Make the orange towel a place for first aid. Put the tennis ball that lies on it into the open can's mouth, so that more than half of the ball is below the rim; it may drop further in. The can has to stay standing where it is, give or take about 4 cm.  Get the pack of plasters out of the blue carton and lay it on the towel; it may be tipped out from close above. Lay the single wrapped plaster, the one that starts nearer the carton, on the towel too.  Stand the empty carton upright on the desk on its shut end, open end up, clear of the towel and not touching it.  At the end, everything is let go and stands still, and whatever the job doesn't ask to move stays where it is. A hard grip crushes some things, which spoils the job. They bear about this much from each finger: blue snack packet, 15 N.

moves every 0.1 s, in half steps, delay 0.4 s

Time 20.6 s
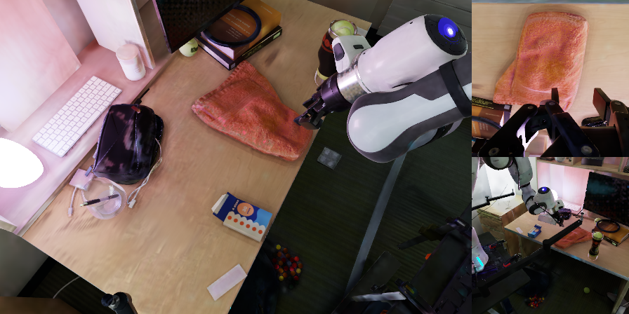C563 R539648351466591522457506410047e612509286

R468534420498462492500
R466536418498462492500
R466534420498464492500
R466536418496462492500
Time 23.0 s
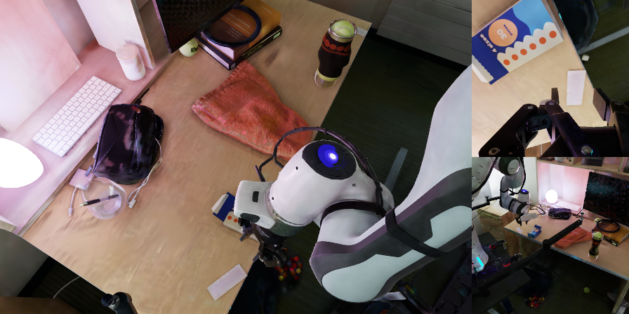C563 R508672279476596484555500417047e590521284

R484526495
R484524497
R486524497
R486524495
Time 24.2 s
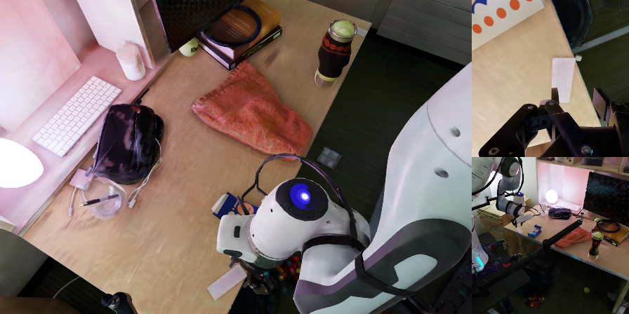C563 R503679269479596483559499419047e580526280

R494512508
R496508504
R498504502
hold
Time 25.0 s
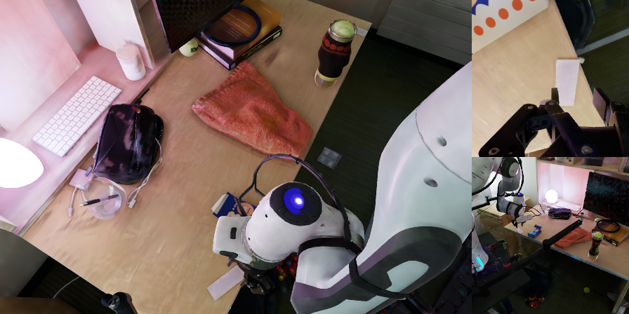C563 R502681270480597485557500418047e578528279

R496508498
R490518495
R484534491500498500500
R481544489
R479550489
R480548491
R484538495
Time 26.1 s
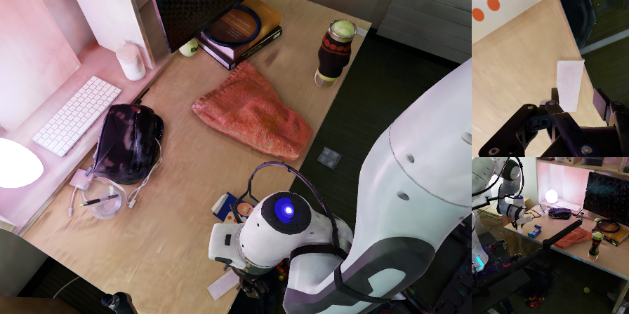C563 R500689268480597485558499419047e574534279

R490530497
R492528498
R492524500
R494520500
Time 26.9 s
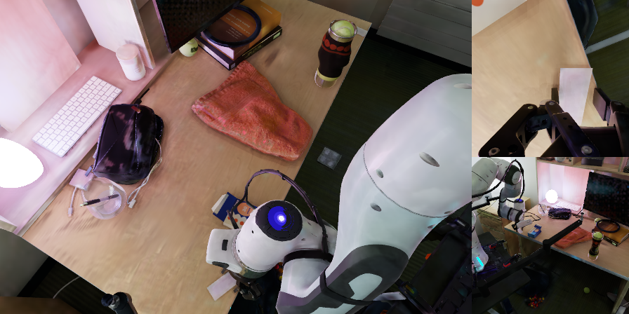C563 R499695268480597485558500419047e571540279

R496518500
R496518500
R496518500
R496518500
R496518500
R496518500
R496518500
R496518500
R496518500
R496518500
R496518500
R496518500
R496518500
R496520500
R500500500
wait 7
R500504500
R500506500500498502500
R500506500500498502466
R500506500500498500466
R502508500500500500469
R500500500
hold
hold
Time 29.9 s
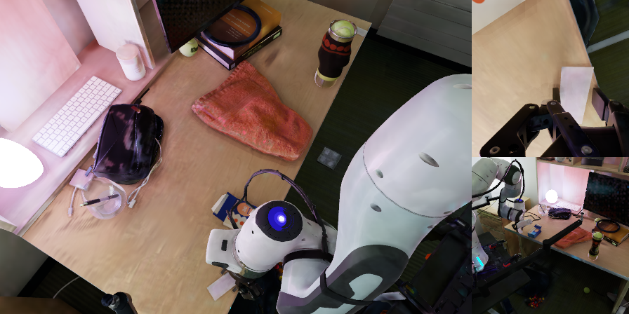C563 R498695267479597485559500419033e571540279

R500500500500500500514
R504490502500500500480
R506482504500500500480
R509454522500500500475
R514428539500500500480
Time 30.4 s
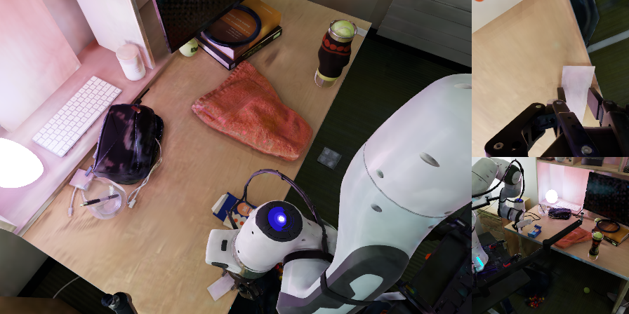C563 R498695267479597485558500419033e571540278

R512400569500500500480
R518382585498498498480
R521380601498500496490
R522388609498504496490
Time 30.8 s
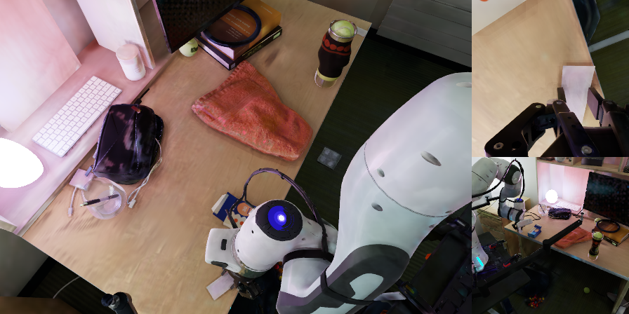C563 R497693270478597486558502419033e573538280

R525420603498512496490
R521448593496518496490
R516472581494520496490
R508486577494526498490
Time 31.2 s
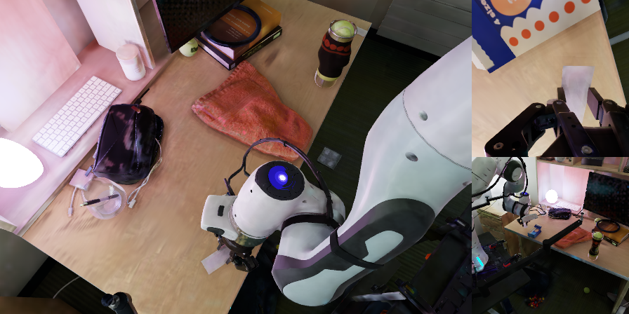C563 R496678286477597488554502416033e581531284

R504490578494532498490
R502496584494534498490
R503500558494526498490
R501502562492526498490
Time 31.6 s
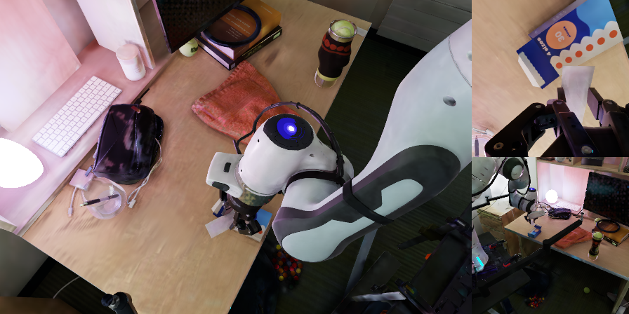C563 R498672303476597492544503410033e587527288

R500506568492528500490
R500506582492534500490
R501506562494526500490
R501506566492526500490
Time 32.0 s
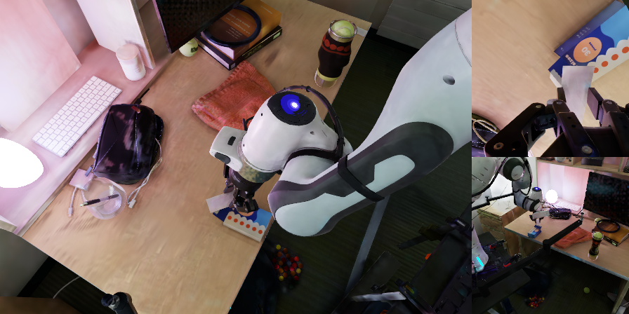C563 R498671313475597495532503405033e588528289

R498506568492528500490
R498506582492534500490
R499506562494526498490
R499508566494526500490
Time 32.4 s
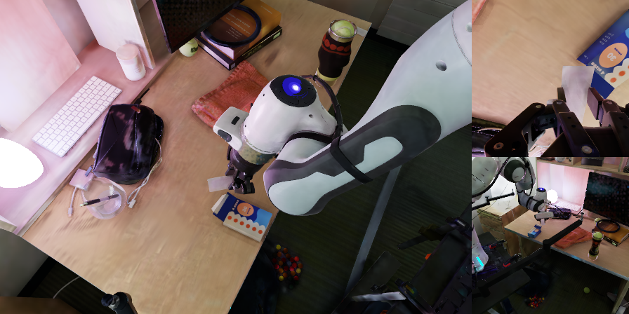C563 R498671324474597499519503402033e589530291

R496508570492528500490
R496508582492534500490
R495508562492526500490
R495510566494526500490
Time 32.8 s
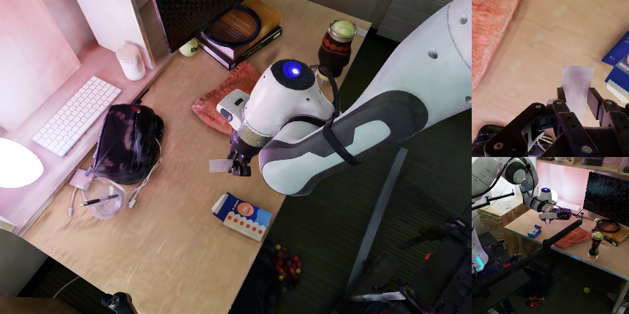C563 R499671336474597502505503400033e588532293

R494510570494528500490
R494510582494534500490
R493510562494524500490
R491512564494526500490
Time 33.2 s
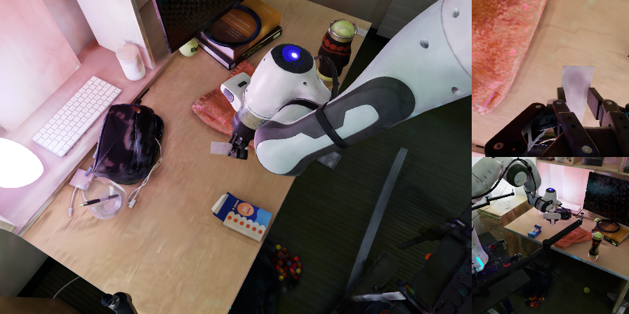C563 R499671348474596506489503401033e588536294

R492512570492528500490
R492512584492534500490
R493510564494526500490
R490512568494526500490
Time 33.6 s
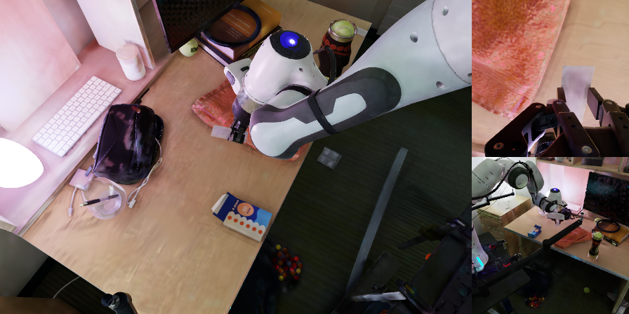C563 R499672358475596509477503403033e587539295

R490514572494530502490
R492514586494534502490
R491524592494532502490
R491532588494528502490
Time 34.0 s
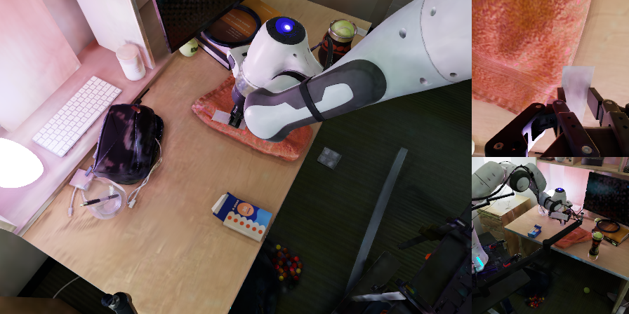C563 R500672369477597512464503407033e585545297

R490536576494524502490
R489546558494518502490
R488548539494512504490
R487546527494506504490
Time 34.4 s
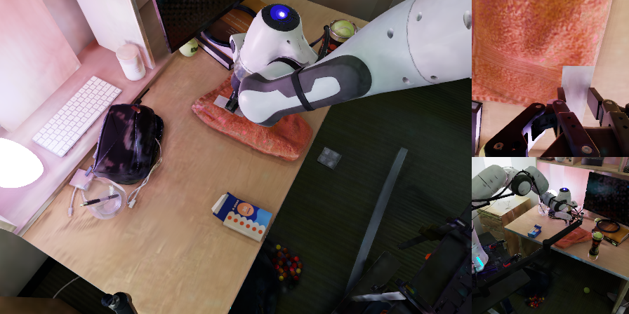C563 R500672382479597515450503414033e584552298

R489540521494504504490
R493534520494504504490
R495526516494504504490
R497524514494504502490
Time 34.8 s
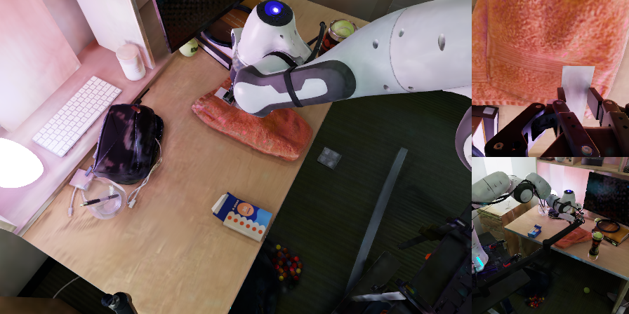C563 R499677389480597517444503417033e583562299

R499524512494502502490
R499524510494502502490
R500522508494502504490
R500518506494502504490
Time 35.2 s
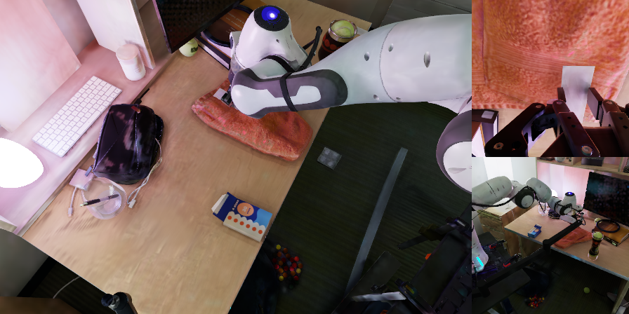C563 R499681391480597517444503417033e582569299

R502514504494502502490
R502510502494502502490
R502508500494502502490
R504508498494502502540
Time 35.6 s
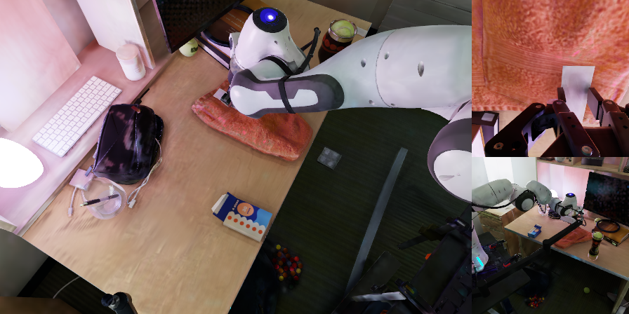C563 R498683393480596517444503418033e583573299

R504508498492502502540
R504506500494500502539
R502504500496500502530
R502502502498498502520
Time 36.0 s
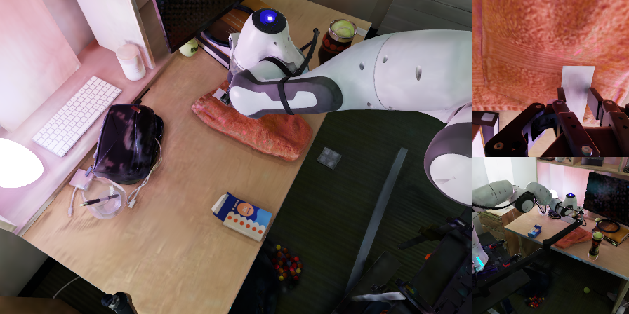C563 R498683393480596517443503418033e583575299

R502502500500498502511
hold
hold
hold
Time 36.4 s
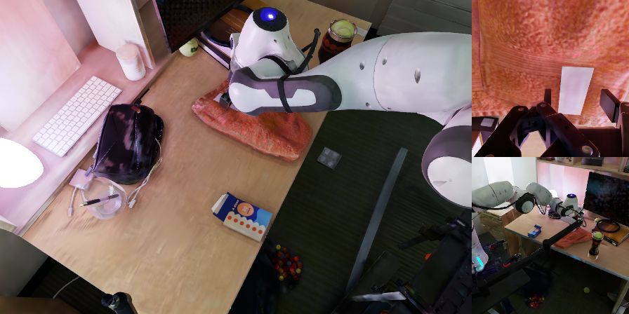C563 R498684393480597515442500419071e583576299

hold
hold
hold
hold
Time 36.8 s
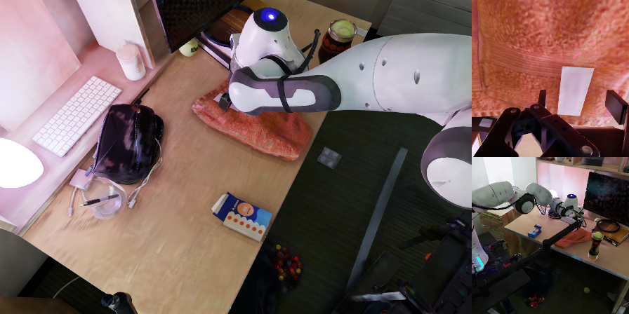C563 R498684393479597514443500418073e583577299

hold
R500500496
R500500496
R500498496
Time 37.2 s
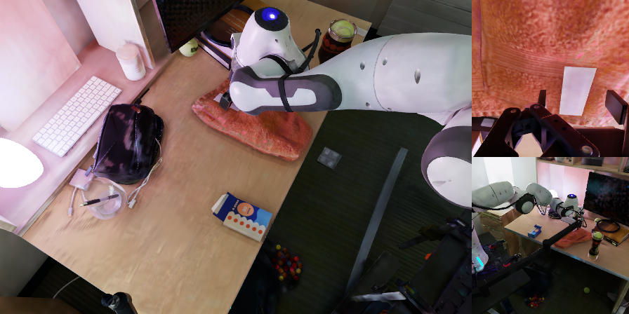C563 R499684393479597515443500418073e583577299

R500498496
R500496498
R500496498
R500496500
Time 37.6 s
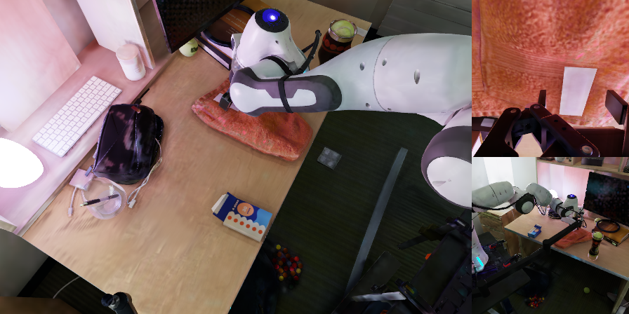C563 R499685393479597515443500418073e583577299

R502496500
hold
hold
hold
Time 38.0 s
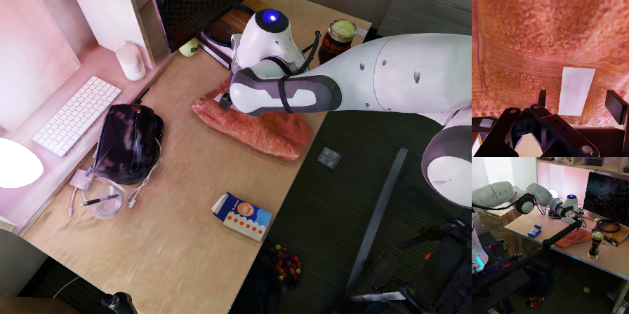C563 R498684393479597515443500418073e583576299

hold
R500490498
R502478496
R505450490498498498500
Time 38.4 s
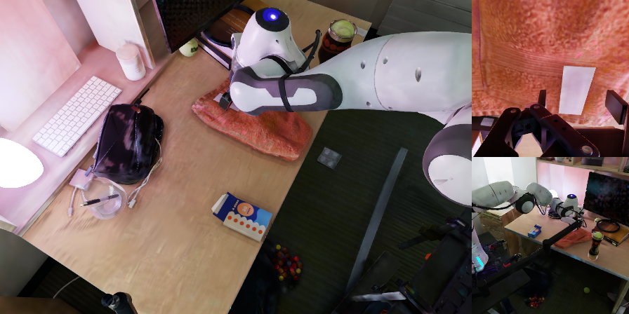C563 R499684393479597515443500418073e583575299

R507428484
R508428458495498490514
R511436433491496484514
R512458431491498484511
R512476417489498477500
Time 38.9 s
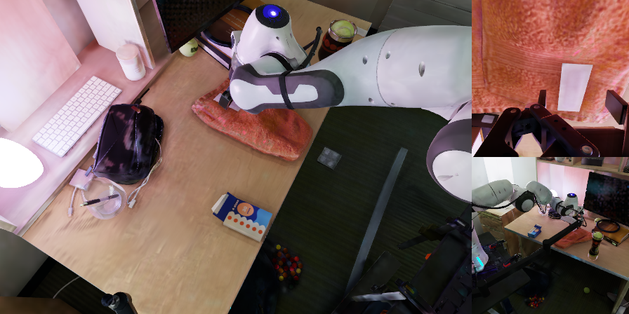C563 R498680393479597514443500418073e583570299

R517488411489498473500
R519494407490500469500
R519492407492500468500
R519490409494500468500
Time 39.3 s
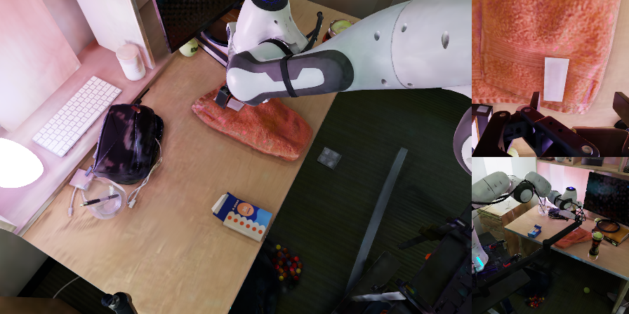C563 R497671382484598507446497416087e581558297

R519488411494500468500
R519488413494500468500
R518488415494500470500
R518490417496500470500
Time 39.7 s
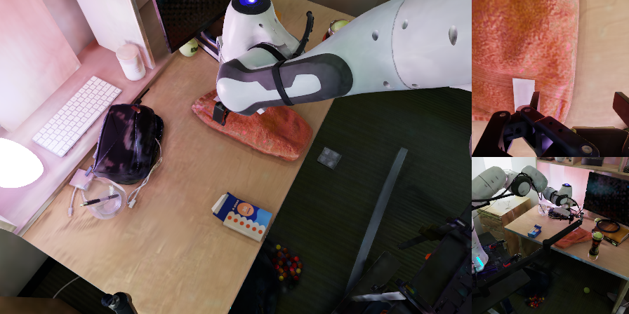C563 R498671366495600499449497414087e578552293

R518492419496500470500
R518494419498498470500
R516496421497498472500
R514498421499500472500
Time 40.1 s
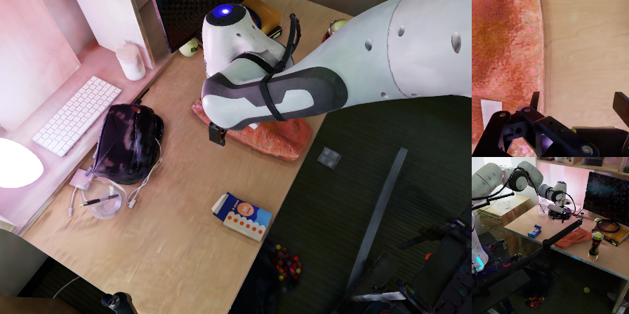C563 R498670352506599492451496413087e575548288

R514498421499500472500
R512498423499500474500
R512498423499500474500
R510500422501500474500
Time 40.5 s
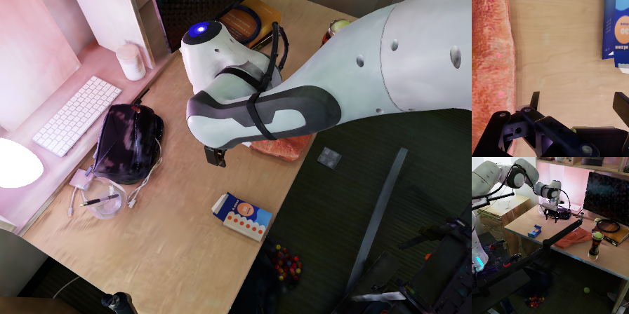C563 R499670335519597485454496411087e572546283

R508500426501500476500
R507498450503500480500
R508506462505500484500
R511512475505502486500
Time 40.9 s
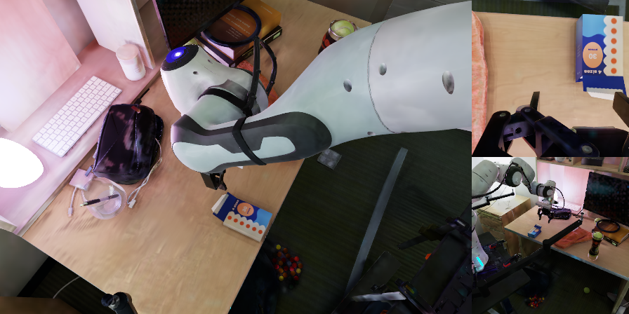C563 R500671322529594481456495410087e569546280

R511516479507502486500
R509516482507502488500
R507516486507502488500
R502514492509504490500
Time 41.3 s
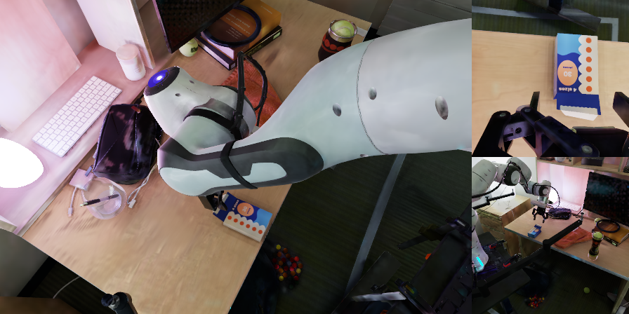C563 R501671312535591479457495410087e567545276

R504518500509504490500
R504520504510504493500
R504524506510504493500
R504526506510504493500
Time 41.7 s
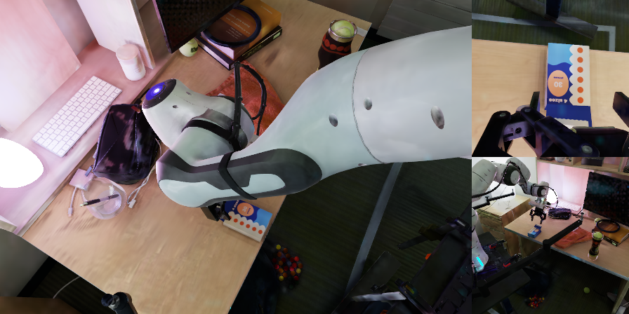C563 R502672307538589477458495409087e567545275

R500526508510504495500
R497522512510504495500
R493518516512504497500
R491516518512504497500
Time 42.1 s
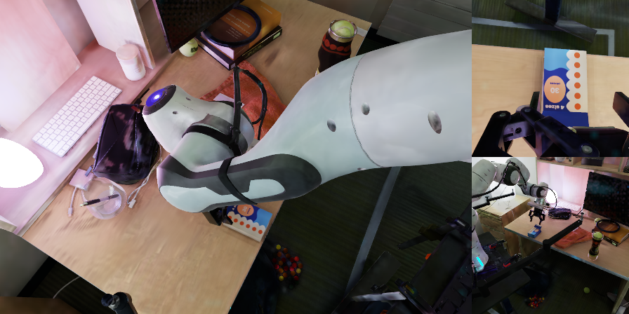C563 R504674305540589476458495410087e566546275

R491514518512504497500
R491514518512502497500
R489514515510502499500
R487512513508502500500
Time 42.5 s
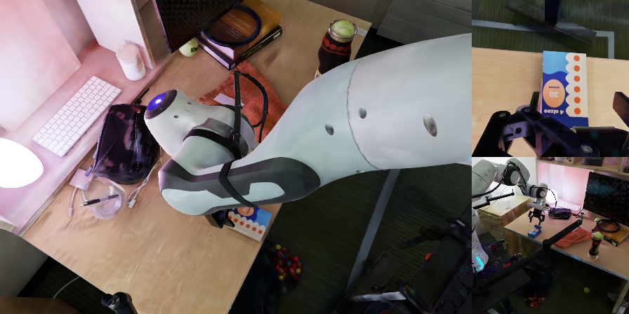C563 R505674304541588476458495410087e566546275

R489508511
R493504510
R498502508
R500500506
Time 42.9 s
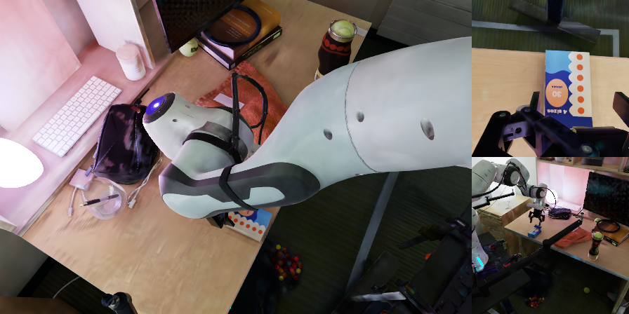C563 R504676305541589479457499410087e566547275

hold
hold
hold
R502498496
